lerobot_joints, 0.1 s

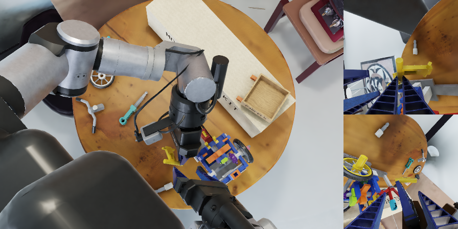R joints -49 -60 90 -115 -49 18 132, 216 -33 224, 1 62 -78, -58 64 50, 65. L joints -49 23 -58 -63 89 77 -98, 225 -2 183, -53 -37 -76, 30 76 -58, 10. Camera 166 -33 1312, 11 12 -99, 74 -67 0
{"right_j1.pos": -49.0, "right_j2.pos": -60.3, "right_j3.pos": 89.9, "right_j4.pos": -114.8, "right_j5.pos": -49.0, "right_j6.pos": 17.9, "right_j7.pos": 132.0, "right_grip.pos": 63, "left_j1.pos": -48.8, "left_j2.pos": 23.4, "left_j3.pos": -58.0, "left_j4.pos": -62.6, "left_j5.pos": 88.8, "left_j6.pos": 77.0, "left_j7.pos": -97.6, "left_grip.pos": 10}

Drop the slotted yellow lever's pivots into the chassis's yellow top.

{"right_j1.pos": -51.0, "right_j2.pos": -58.5, "right_j3.pos": 91.5, "right_j4.pos": -113.5, "right_j5.pos": -51.7, "right_j6.pos": 18.1, "right_j7.pos": 131.6, "right_grip.pos": 64, "left_j1.pos": -48.8, "left_j2.pos": 23.4, "left_j3.pos": -58.0, "left_j4.pos": -62.6, "left_j5.pos": 88.8, "left_j6.pos": 77.0, "left_j7.pos": -97.6, "left_grip.pos": 0}
